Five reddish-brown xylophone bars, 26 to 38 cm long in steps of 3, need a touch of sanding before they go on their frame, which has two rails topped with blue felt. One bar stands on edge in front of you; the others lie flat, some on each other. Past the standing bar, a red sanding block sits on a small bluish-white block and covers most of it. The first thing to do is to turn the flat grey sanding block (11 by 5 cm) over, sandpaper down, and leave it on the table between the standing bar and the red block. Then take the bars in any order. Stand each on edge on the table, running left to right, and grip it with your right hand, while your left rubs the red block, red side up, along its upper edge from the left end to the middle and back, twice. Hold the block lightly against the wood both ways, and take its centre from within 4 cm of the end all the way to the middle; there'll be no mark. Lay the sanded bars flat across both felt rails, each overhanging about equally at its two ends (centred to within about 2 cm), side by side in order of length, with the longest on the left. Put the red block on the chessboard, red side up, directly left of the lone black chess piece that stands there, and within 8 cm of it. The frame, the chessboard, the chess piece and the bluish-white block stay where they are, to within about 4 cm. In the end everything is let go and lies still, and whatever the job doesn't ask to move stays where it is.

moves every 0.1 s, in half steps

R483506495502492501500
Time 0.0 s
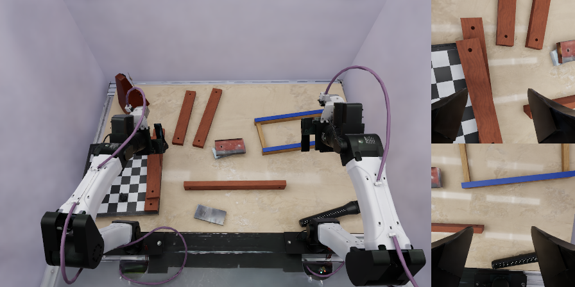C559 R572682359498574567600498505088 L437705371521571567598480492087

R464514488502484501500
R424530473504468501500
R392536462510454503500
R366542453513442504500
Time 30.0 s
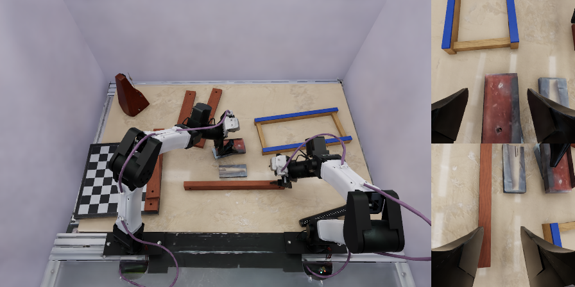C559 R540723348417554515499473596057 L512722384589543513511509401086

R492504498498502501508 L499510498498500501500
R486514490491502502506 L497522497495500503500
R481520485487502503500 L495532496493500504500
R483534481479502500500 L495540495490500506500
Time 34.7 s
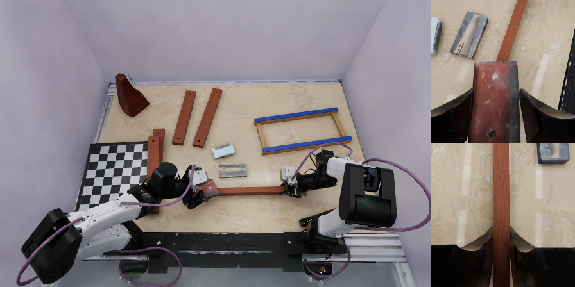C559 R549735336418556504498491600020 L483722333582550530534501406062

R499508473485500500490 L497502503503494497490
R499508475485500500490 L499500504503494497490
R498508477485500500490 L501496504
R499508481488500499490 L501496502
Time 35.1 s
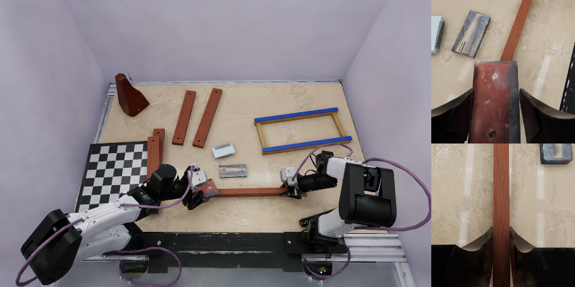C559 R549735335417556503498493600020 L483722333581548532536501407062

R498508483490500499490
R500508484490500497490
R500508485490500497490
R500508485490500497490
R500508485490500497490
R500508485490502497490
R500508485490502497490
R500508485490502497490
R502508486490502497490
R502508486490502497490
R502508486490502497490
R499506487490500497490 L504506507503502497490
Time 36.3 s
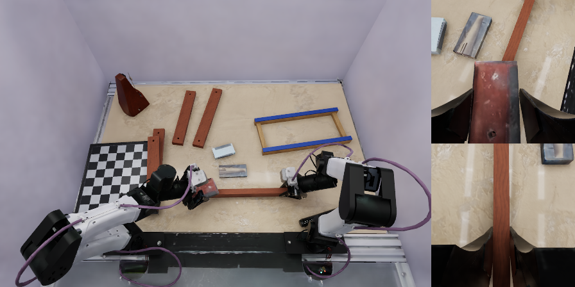C559 R549735335417556503498493600020 L483722333581548533537502407062

R501506490490500497490 L508512515508500494490
R500506494490500499490 L505532514503500497490
R501506498488502499490 L500546508500500500490
R502504501488500499490 L510526509500502500490
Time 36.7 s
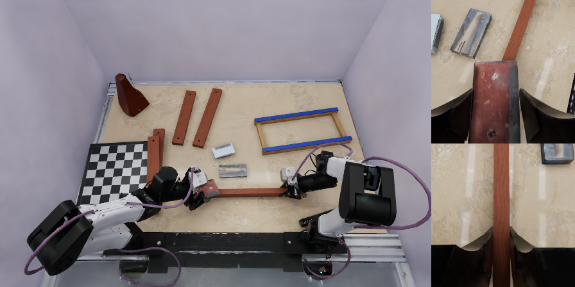C559 R549735335417555502499495600020 L484726334582546534537503407062

R501504502490500499490 L516518502498504501490
R501504502494500498490 L534514497495508505490
R502504501 L554510498495510505490
R502504501 L574512495494514507490
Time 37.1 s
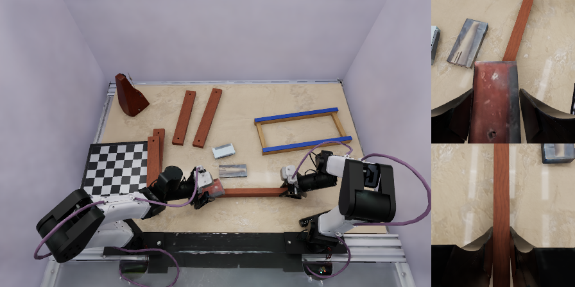C559 R549735335416555501499497600020 L490726334584544530532503405062

R502504501 L579510499494514507490
R502504501 L577512500494512507490
R502504501 L576514502494510507490
R502504501 L576514502494508507490
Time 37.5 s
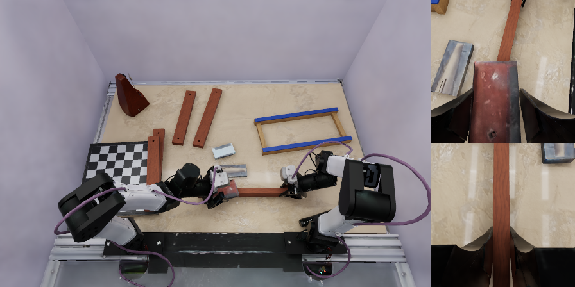C559 R549735335416555501499497600020 L503726334586545522523503403062

R502504501 L576516504494506507490
R502504501 L575518506494504507490
R502504501 L575520508494500507490
R502504501 L575520508493500509490
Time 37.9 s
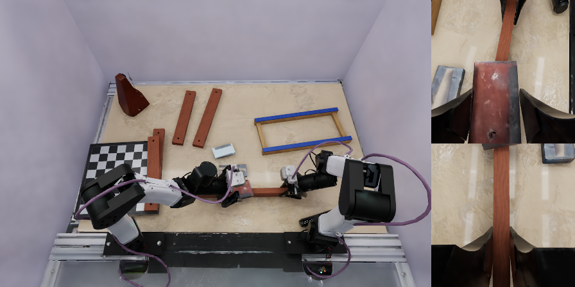C559 R549735335416555501499497600020 L516726334588545518519503402062

R502504501 L575522506493500509490
R502504501 L575522506493500509490
R502504501 L575524506495500511490
R502504501 L562522507495500509490
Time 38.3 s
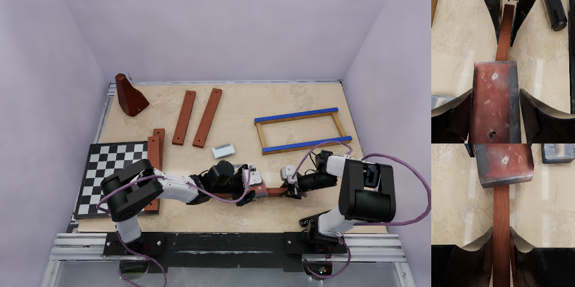C559 R549735335416555501499497600020 L529726334588544516516503401062

R502504501 L552520506495500509490
R502504501 L511522505496500507490
R502504501 L480524505496500505490
R502504501 L437530503496498507490
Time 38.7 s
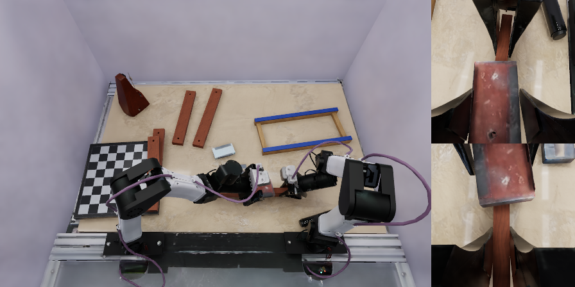C559 R549735335416555501499497600020 L533726334589543515515503401062

R502504501 L405532497496496507490
R502504501 L374538496495494511490
R502504501 L368538499494492513490
R502504501 L368542499494490515490
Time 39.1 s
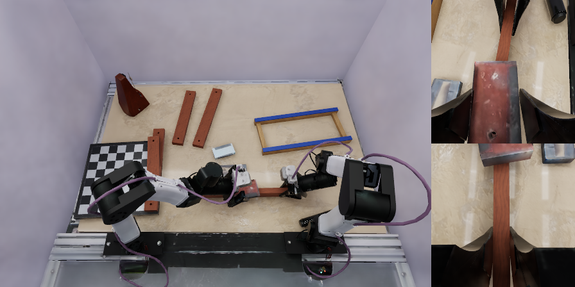C559 R549735335416555501499497600020 L520726334589541517518503402062

R502504501 L370544497493488517490
R502504501 L369544495493484517490
R502504501 L367546492491482518490
R502504501 L364548487488482520490
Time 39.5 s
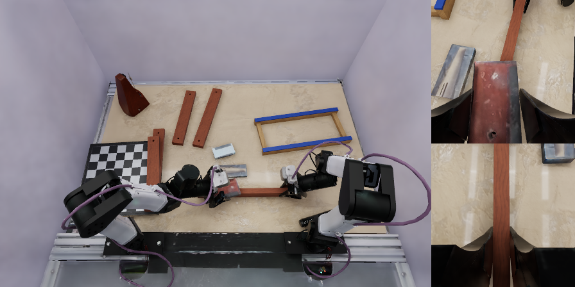C559 R549735335416555501499497600020 L501726335588541526527503404062

R502504501 L363552485486482521490
R502504501 L381544486486482519490
R502504501 L402538485489484518490
R501504502 L452532487489494516490
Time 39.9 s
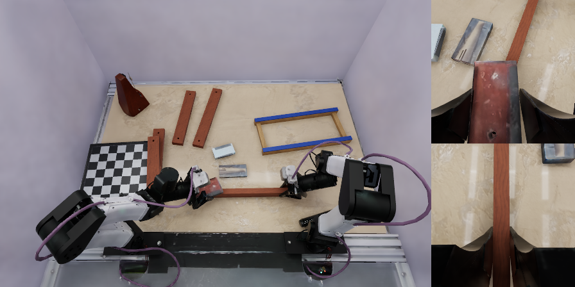C559 R549735335416555501499497600020 L486726335584541535537503407062

R502504501 L491524489490502514490
R502504501 L531518494490508512490
R502504501 L554514498493512511490
R502504501 L571516497493514511490
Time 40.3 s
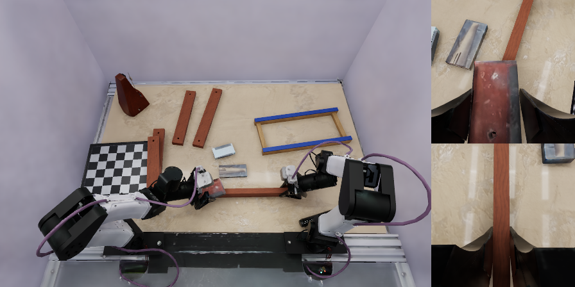C559 R549735335416555501499497600020 L491727334585543530532503405062

R502504501 L575516498495514509490
R501504502 L575516500495512509490
R502504501 L575518500493510509490
R501504502 L574520502493508509490
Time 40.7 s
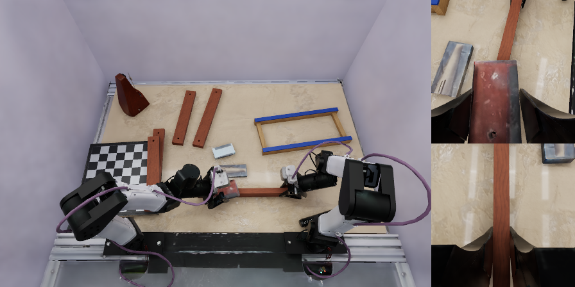C559 R549735335416555501499497600020 L503727334587544522523503403062

R502504501 L574520504493506509490
R502504501 L573522506493504509490
R502504501 L573524508493502511490
R502504501 L573526508493500511490
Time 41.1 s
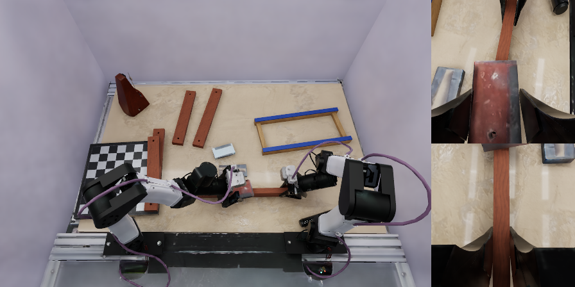C559 R549735335416555501499497600020 L516727334588544518519503402062

R502504501 L571526505492500512490
R502504501 L571528505492500512490
R502504501 L571528505492500512490
R501504502 L559526506495500511490
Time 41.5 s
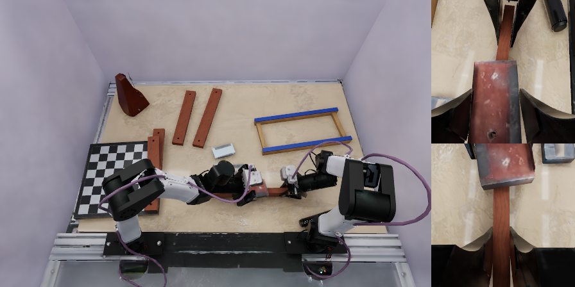C559 R549735335416555501499497600020 L528727334589544516516503401062

R501504502 L548524505495500509490
R502504501 L508526502495500509490
R502504501 L479530502496498507490
R502504501 L437534501496496507490
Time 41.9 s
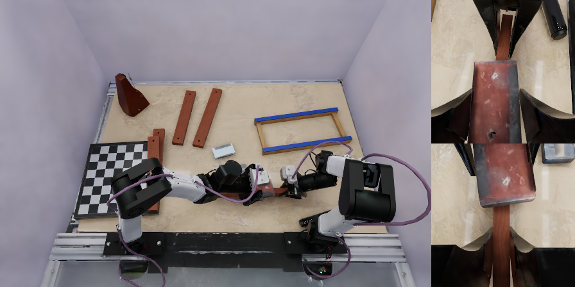C559 R549735335416555501499497600020 L533727335589542515515503401062

R502504501 L403538498495496509490
R502504501 L374542496494494513490
R502504501 L366544498494492515490
R502504501 L366546498493490517490
